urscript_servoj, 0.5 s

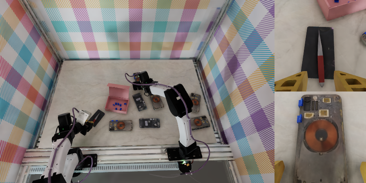R joints 25 126 80 -4 10 12, 505 -98 29, 66 11 -75, 18 -98 1, 92. L joints 10 46 15 -23 29 33, 218 259 66, 58 -40 -71, -56 -83 1, 31. Camera -123 7 965, 51 -6 -86, -8 -100 2
servoj([0.4385, 2.1926, 1.4037, -0.0619, 0.1814, 0.2017]) # right
rq_move(2) # right
servoj([0.1664, 0.8008, 0.2656, -0.4018, 0.5110, 0.5839]) # left
rq_move(169) # left

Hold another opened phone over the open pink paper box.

servoj([0.4374, 2.2458, 1.4156, 0.0150, 0.1847, 0.1974]) # right
rq_move(1) # right
rq_move(168) # left
